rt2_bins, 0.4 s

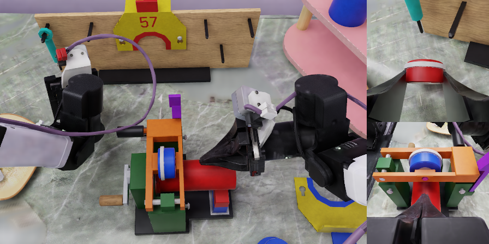R 253 -44 166, -5 99 -16, 100 5 -1, 0. L 466 251 60, 86 43 -29, 39 -90 -18, 52. Camera 5 -10 706, 51 1 -86, 1 -100 -1

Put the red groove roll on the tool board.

0 128 128 128 128 128 128 255 127 121 141 155 158 97 138
